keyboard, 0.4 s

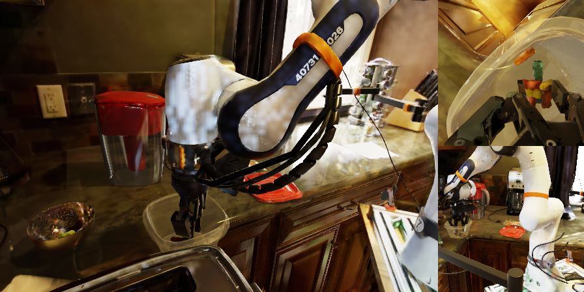R -42 368 411, 0 100 1, -26 1 -97, 38. Camera 409, 1 38 92, 100 -4 0

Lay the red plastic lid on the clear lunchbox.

> a1 x1
